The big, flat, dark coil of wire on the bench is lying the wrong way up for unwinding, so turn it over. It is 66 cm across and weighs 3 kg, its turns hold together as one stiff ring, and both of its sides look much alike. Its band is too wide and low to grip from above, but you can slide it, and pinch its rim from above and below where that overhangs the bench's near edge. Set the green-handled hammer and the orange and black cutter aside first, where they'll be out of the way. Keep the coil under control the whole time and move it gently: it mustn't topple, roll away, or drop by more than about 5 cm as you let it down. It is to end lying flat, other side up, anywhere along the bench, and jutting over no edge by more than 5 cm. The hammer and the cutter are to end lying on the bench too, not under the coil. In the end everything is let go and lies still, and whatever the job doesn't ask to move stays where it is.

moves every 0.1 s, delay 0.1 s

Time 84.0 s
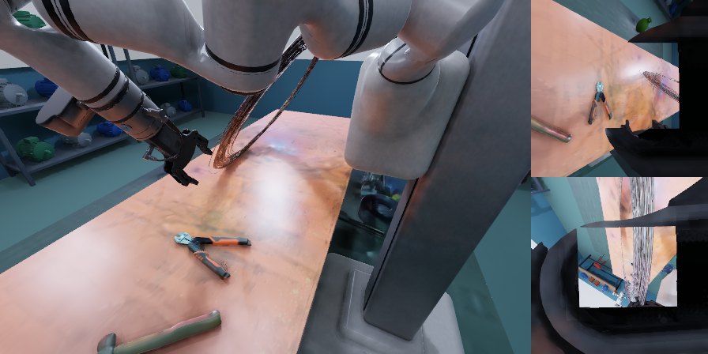C530 R558489469438548438576555466008e638454478 L469556352527578556533438571062e498499306

R520510494501499507493
R519511495501500507493
R521514494502499508493e516503484
R518512495502500507493e510498485
R516513496501500507493
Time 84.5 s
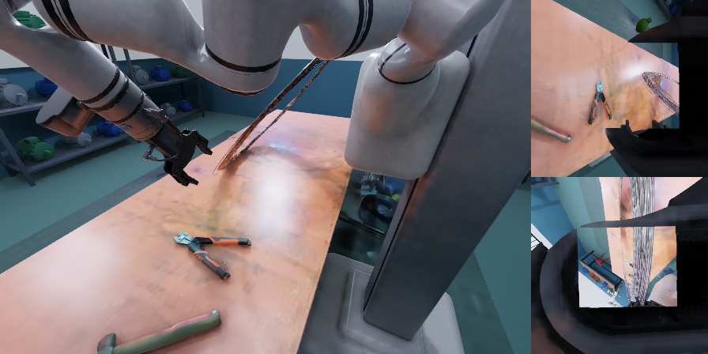C530 R571499466436545438572563471008e647458472 L469556352527578556533438571062e498499306

R517517496502499509493
R515516497501500507493e500494493
R512519498501500506493e496494499
R509523499502500508493
R506518500502500507493
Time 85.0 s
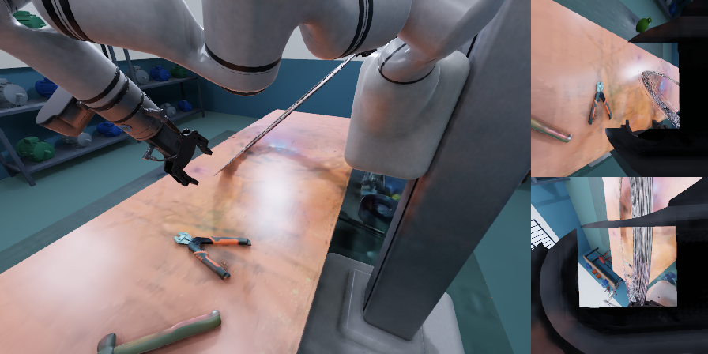C530 R580512464432540439564572475008e648458470 L469556352527578556533438571062e498499306

R503520502502499508493e495505512
R503526502502498509493
R499519502502499508493
R497517502502499508493
R497518501501498508493
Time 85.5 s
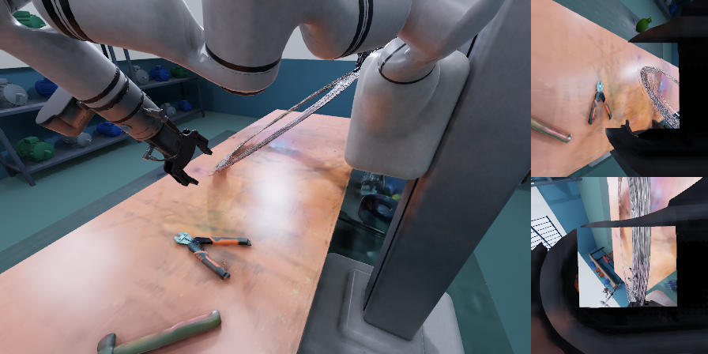C530 R583526466428535440557579479008e647463476 L469556352527578556533438571062e498499306

R495515502501498507493
R495508501501499507493
R495505500500499506493
R496503499500499505493
R495501499500499505493
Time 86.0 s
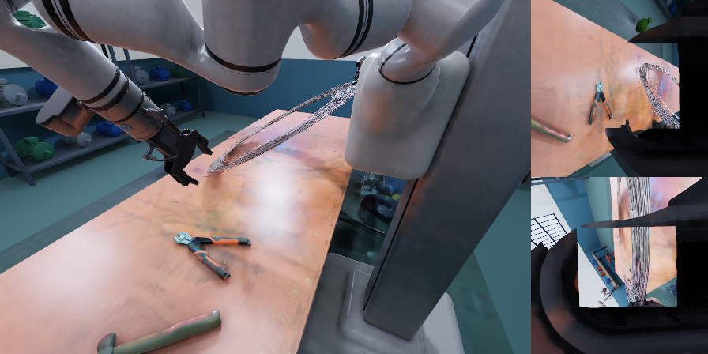C530 R583536467427533440552583481009e646470481 L469556352527578556533438571062e498499306

R496500499500499505493
R495499500500499505493e494505508
R495499500500499505493e493504509
R493496501499499505493
R492494502499500506492
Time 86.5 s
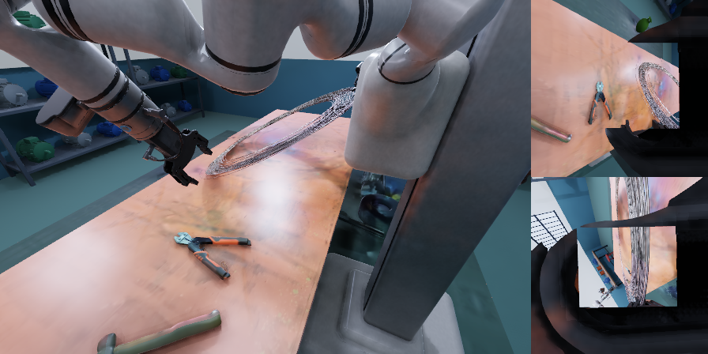C530 R584541467427533440551584483009e645473483 L469556352527578556533438571062e498499306

R493491500499500505492
R493489499499500504492e496498503
R493489500499500504492e496498503
R493488500499500504492
R493488500499500504492
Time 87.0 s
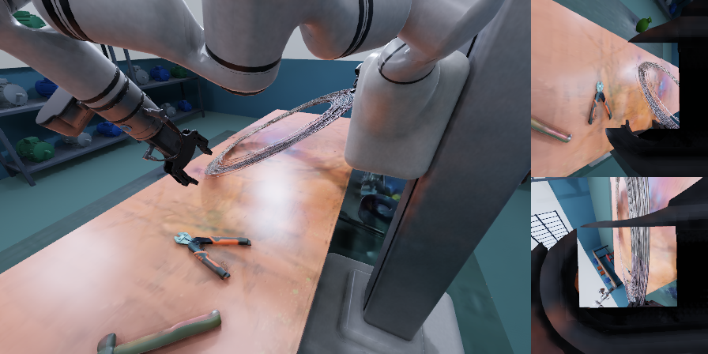C530 R583541467427532440551585483009e645474484 L469556352527578556533438571062e498499306

R494488500499500504492
R495491500499500504493
R497495500
R499497500
R499498500
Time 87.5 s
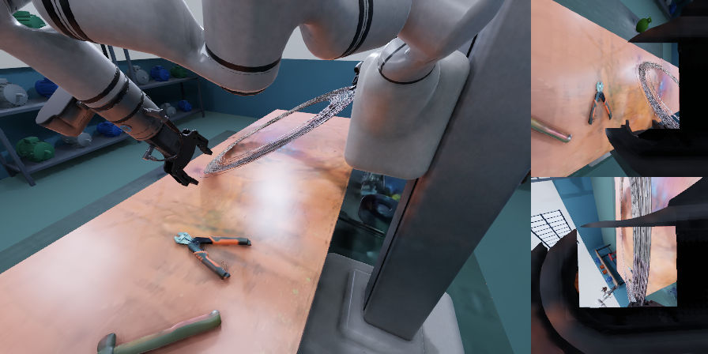C530 R582539467426529440548586483008e645475485 L469556352527578556533438571062e498499306

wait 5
R500506500
R501512500501500502493
R502524499502500504493
R503534498502500506493e501534506
R503537495502501506493e499537506
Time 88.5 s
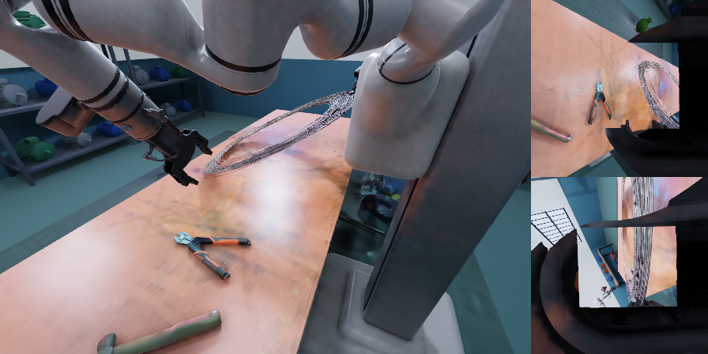C530 R583548467424526440542589485008e646483485 L469556352527578556533438571062e498499306

R502534493501501506493
R502527495501501505493
R504527492501501505493
R507530489501501505493
R505527489500500504493
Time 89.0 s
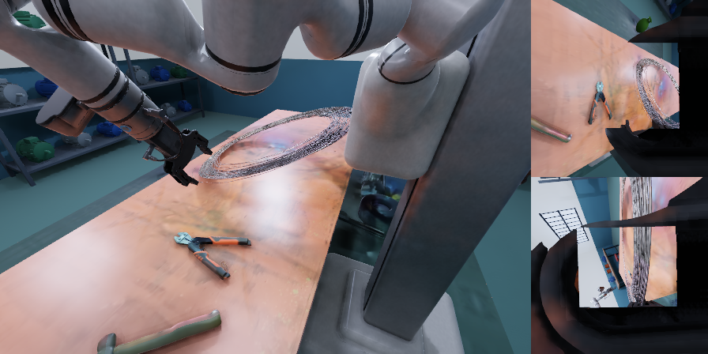C530 R586564464420521443533594489008e645501485 L469556352527578556533438571062e498499306

R504526488500500505493
R505529486501501506493
R505525484500501505493
R504524482501500502493
R504527480503500500493
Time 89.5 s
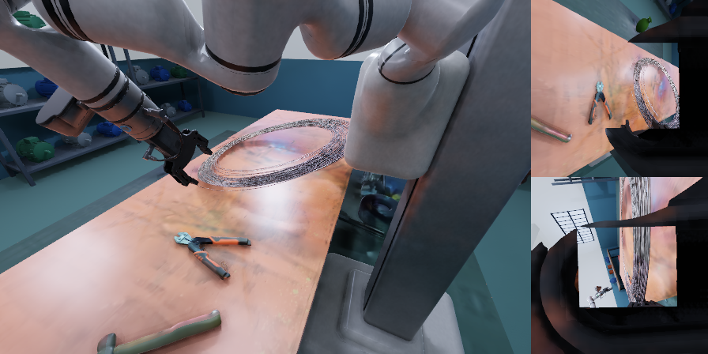C530 R588577459418517446525597492008e643518481 L469556352527578556533438571062e498499306

R505526482503500499493
R506527482505500496493e502500498
R506531479507500493493e507489502
R507527483506500493492
R508528484507501493491
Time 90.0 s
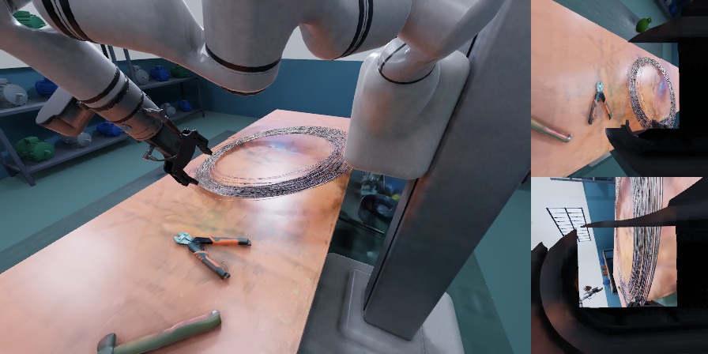C530 R588591451418526449529596503011e643521478 L469556352527578556533438571062e498499306

R507531480508501492490
R507525482506500493489
R507524483505500494488
R507528480506500493487e504499496
R506528479506500493486e503500496
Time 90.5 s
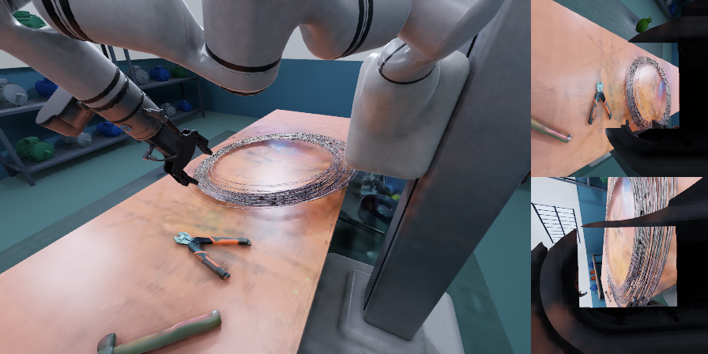C530 R588605444419541457538591514017e647519475 L469556352527578556533438571062e498499306

R506523481505499494484
R506514487502499496483
R506512487502499496482
R505513486503499496482
R506511488502499497481
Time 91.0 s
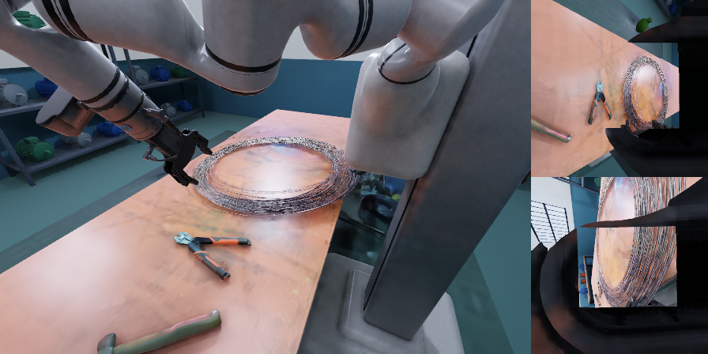C530 R588612440421548461544588519021e648519473 L469556352527578556533438571062e498499306

R506510489501499497490
R506510489501499497490
R506509489502499497490
R506507490501498497490
R506508490501498497490
